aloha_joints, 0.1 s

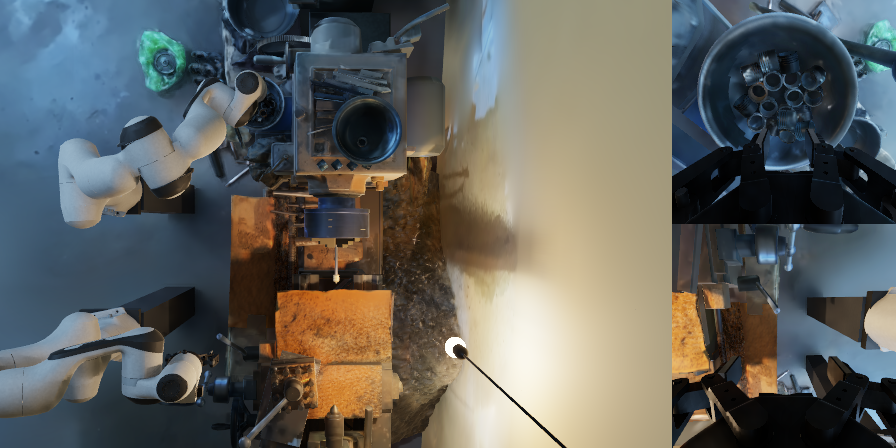R joints -1 -39 -1 -154 0 111 45, 321 -253 309, -5 1 -100, -100 1 5, 85. L joints 3 43 28 -118 -35 157 145, 468 596 -21, 0 12 -99, -73 68 9, 36. Camera 689 141 1981, 3 0 -100, 100 1 3
[0.057, 0.759, 0.489, -2.067, -0.603, 2.747, 2.523, 0.43, -0.009, -0.689, -0.014, -2.685, -0.001, 1.945, 0.786, 1.00]

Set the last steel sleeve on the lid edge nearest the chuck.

[0.080, 0.780, 0.455, -2.070, -0.609, 2.789, 2.584, 0.43, -0.009, -0.689, -0.014, -2.685, -0.001, 1.945, 0.786, 1.00]
